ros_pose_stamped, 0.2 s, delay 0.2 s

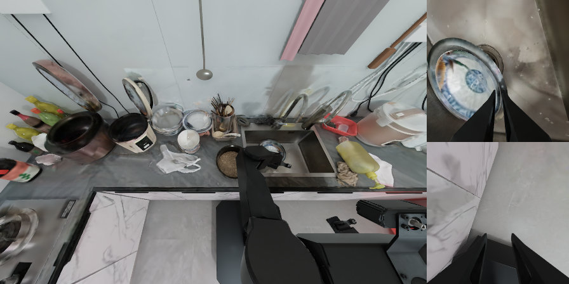R 133 -551 -321, 12 -34 -93, -94 -34 0, 43. L 535 -122 -118, 23 -25 -94, -86 39 -32, 12. Base. Camera 215 315 756, 50 1 -87, 0 -100 -1
right_pose: {position: {x: 0.1331, y: -0.5515, z: -0.3206}, orientation: {x: 0.804, y: -0.565, z: 0.153, w: 0.107}}
right_gripper: {position: 0.0435}
left_pose: {position: {x: 0.5345, y: -0.1217, z: -0.1177}, orientation: {x: -0.525, y: 0.833, z: -0.172, w: 0.032}}
left_gripper: {position: 0.0121}
base: {forward: 0.0000, left: 0.0000, turn_left: 0.000}

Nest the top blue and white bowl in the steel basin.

right_pose: {position: {x: 0.1331, y: -0.5514, z: -0.3207}, orientation: {x: 0.804, y: -0.565, z: 0.152, w: 0.107}}
right_gripper: {position: 0.0436}
left_pose: {position: {x: 0.5384, y: -0.1226, z: -0.1147}, orientation: {x: -0.525, y: 0.832, z: -0.176, w: 0.035}}
left_gripper: {position: 0.0196}
